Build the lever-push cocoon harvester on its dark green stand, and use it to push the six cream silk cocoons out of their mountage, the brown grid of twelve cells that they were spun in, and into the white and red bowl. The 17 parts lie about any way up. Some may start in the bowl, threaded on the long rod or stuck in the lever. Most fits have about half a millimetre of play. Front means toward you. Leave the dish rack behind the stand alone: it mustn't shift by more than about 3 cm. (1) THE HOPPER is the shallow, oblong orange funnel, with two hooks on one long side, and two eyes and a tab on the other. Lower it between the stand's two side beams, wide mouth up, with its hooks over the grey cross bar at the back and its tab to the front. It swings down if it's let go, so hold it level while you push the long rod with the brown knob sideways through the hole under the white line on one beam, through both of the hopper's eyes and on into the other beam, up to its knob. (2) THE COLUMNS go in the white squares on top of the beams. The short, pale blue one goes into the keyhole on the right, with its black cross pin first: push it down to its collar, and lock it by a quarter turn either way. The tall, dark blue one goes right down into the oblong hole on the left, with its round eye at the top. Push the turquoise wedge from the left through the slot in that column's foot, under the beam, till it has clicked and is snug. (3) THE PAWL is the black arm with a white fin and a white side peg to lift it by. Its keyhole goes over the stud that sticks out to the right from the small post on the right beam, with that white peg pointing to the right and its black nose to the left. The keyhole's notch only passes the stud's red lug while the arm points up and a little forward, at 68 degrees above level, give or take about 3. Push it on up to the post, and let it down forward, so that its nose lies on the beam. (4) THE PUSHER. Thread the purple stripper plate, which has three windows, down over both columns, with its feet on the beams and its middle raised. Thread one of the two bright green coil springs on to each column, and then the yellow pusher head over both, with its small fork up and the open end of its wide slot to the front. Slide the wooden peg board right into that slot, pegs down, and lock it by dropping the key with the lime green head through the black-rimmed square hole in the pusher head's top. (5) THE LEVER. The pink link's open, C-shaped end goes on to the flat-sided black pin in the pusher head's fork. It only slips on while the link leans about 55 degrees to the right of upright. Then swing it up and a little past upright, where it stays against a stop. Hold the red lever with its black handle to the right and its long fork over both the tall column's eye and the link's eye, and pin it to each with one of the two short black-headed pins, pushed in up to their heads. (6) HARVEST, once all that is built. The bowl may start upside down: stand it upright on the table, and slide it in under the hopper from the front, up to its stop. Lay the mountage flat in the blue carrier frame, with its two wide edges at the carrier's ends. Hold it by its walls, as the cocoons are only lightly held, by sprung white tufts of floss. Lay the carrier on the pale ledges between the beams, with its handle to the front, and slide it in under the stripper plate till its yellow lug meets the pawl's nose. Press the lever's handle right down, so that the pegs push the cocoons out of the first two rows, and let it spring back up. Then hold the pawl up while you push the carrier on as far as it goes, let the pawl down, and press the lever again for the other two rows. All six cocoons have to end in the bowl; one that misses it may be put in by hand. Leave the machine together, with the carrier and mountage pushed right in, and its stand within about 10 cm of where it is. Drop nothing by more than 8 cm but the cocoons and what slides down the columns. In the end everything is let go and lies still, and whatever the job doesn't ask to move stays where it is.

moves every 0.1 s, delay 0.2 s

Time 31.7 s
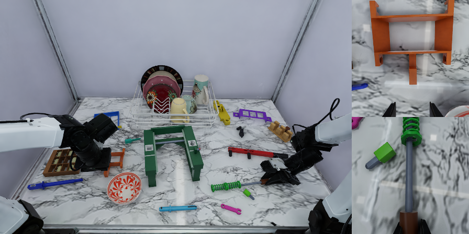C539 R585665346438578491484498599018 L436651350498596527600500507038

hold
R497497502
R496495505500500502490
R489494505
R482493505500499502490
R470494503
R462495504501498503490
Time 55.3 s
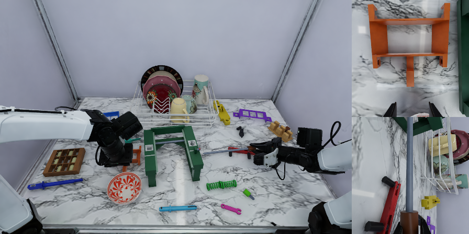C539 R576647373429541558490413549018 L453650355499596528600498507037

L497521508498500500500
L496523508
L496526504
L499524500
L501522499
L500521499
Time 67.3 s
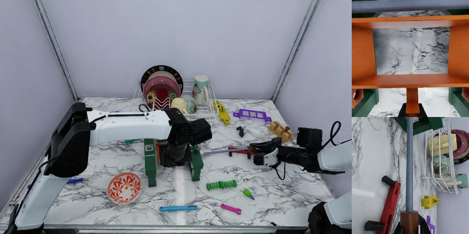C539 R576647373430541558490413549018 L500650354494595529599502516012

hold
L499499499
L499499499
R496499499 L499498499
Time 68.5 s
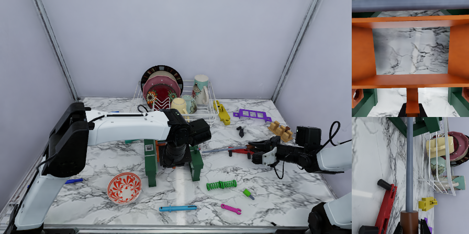C539 R574646374429539558490412547018 L500650354495595530599500516012

R497504496 L500498500
R497505495 L499498500
R496505495
R496505495
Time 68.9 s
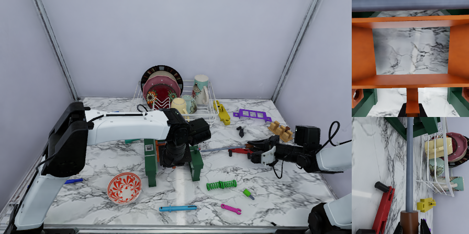C539 R573645374429539559490412547018 L500649354496596529599499516012

R497505495
R499505496
R500503498
hold
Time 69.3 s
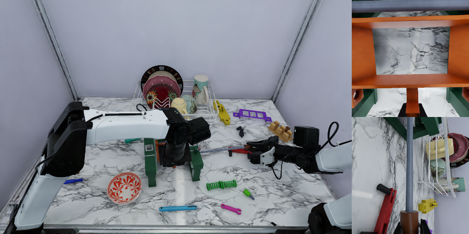C539 R572646373429540558490413548018 L500649354496596529599499516012

hold
hold
R501500500 L499501501
R503500500
R503500499
R503500499
R502500499
R502500499
R502500499
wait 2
R500500499500498501490
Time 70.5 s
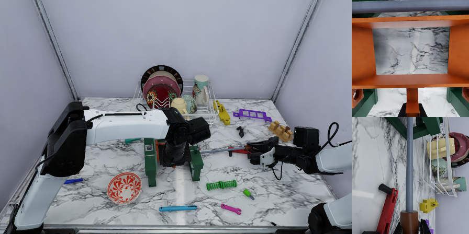C539 R572646373429540558490413548018 L500649354496596529599499516012

hold
hold
hold
hold
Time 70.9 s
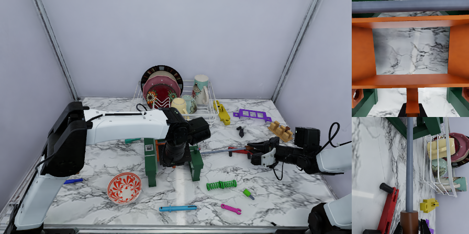C539 R573646372429540558490413548018 L500649354496596529599499516012

hold
hold
hold
hold
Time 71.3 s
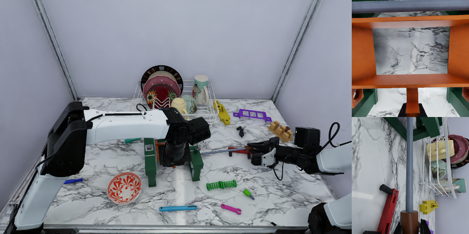C539 R573646372428540557490413548018 L500649354496596529599499516012

R501499502
R501498502
R501498502
hold
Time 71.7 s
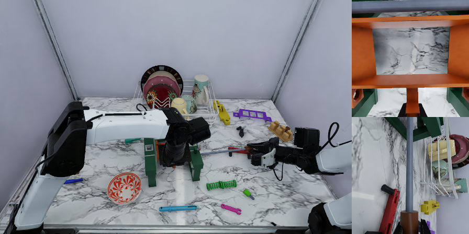C539 R573646372428540557490413549018 L500649354496596529599499516012

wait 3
R498500500
R497500500499499500490
R496500499
R496500500
R494501498
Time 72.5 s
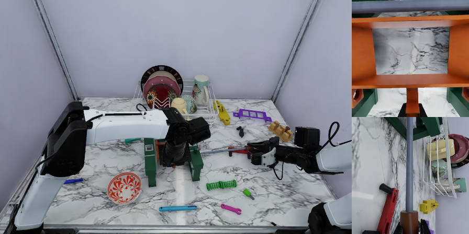C539 R573646373428540557490413548018 L500649354496596529599499516012

R493501498
R492501498
R492501498
R493501499
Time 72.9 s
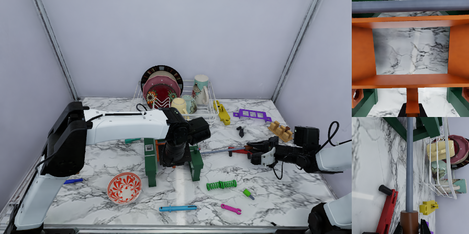C539 R572646373427540556490413548018 L500649354496596529599499516012

R493501500
R493501499
R492501499
R491501498
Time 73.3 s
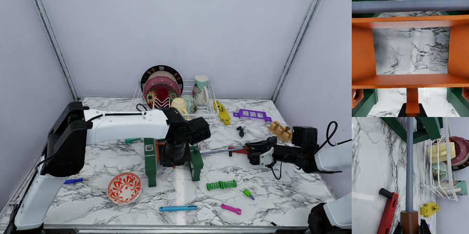C539 R571646372427540556489413549018 L500649354496596529599499516012

R489501497
R488501496
R490501496
R490501495
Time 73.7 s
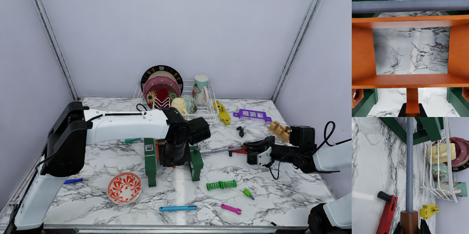C539 R569646373428541556488413548018 L500649354496596529599499516012

R490501495
R489501495
R491501495
R491501495
